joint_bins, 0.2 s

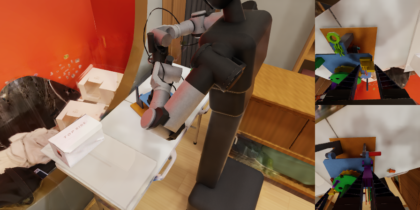R joints -72 -33 62 -89 -73 91 -1, 343 -50 151, -3 1 -100, -35 -94 1, 22. L joints -26 43 -42 -134 31 96 -137, 289 118 133, 24 -9 -97, 35 94 0, 47. Camera -172 843 942, 38 -62 -68, -85 -53 0

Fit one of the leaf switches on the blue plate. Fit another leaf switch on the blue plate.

128 128 128 128 128 128 128 0 127 130 133 121 133 135 126 118
